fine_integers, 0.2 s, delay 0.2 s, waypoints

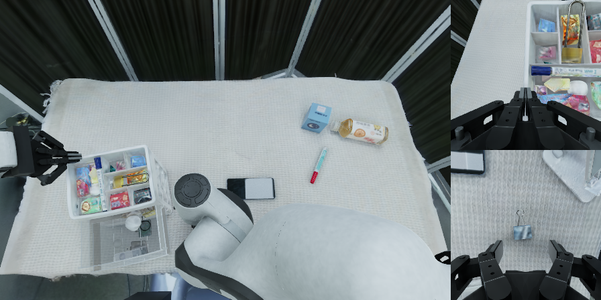R 326 38 66, -5 6 -100, -100 -5 5, 61. L 457 336 263, 32 -43 -85, -95 -21 -25, 1. Camera 243 -39 851, 36 -1 -93, -2 -100 1
32626,3773,6558,-22631,21601,1216,6146,45715,33589,26274,22073,-18933,8178,142

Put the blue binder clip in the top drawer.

32865,3416,4515,-23458,20059,978,6167,45335,33473,25872,22048,-18757,7925,0
